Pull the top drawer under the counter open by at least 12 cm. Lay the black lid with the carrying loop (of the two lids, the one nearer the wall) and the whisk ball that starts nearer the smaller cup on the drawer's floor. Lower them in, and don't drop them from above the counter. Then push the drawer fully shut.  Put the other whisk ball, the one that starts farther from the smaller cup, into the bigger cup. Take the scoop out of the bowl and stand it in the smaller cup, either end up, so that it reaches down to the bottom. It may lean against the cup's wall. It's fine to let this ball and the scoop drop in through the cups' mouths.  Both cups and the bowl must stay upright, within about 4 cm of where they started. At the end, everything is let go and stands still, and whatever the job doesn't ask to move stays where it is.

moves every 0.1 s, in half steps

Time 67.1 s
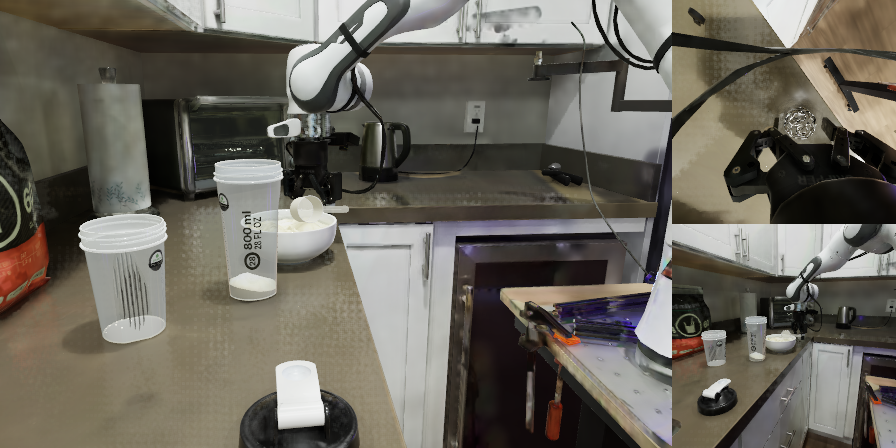C515 R486567494502600498580497441076e573449433

R495502509504500505500
R495502509504500505500
R497502505
hold
R502504497
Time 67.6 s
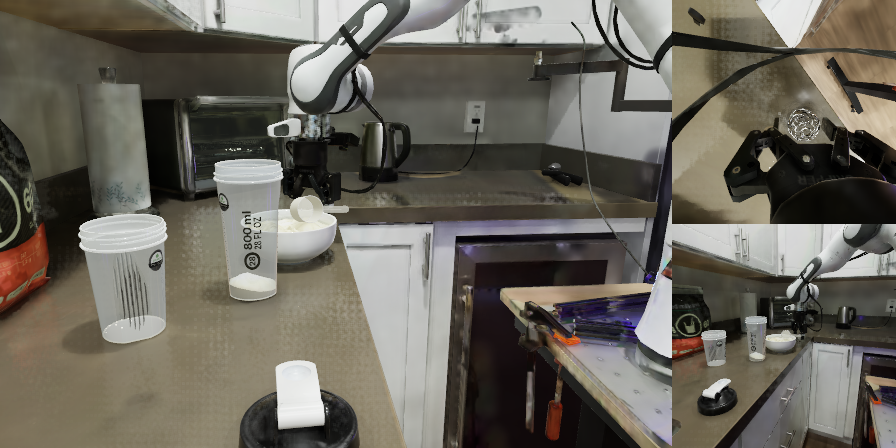C515 R485567496500600500580500441076e573449433

R501502494
R503500495
R502498497
R502496497
R501496498
R502496497
R500496496
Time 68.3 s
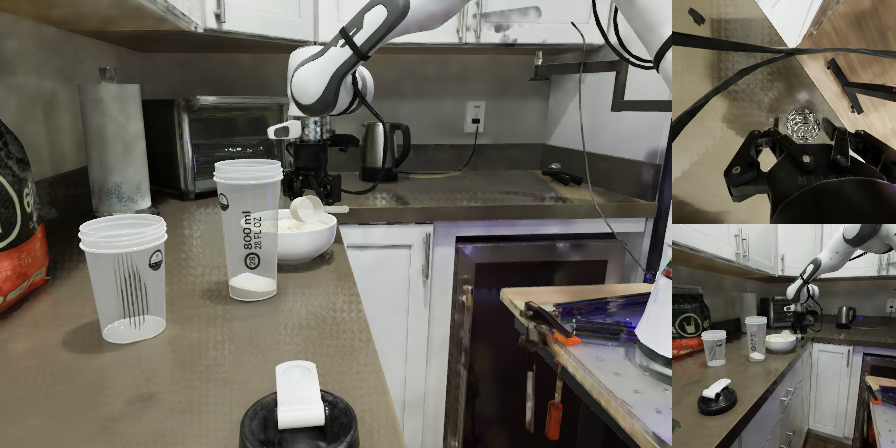C515 R486568496500600500581500441076e573449433

R500496496500502500460
R502496497500502500460
R502496497500502500460
R501496498500502500460
R501498498500500500460
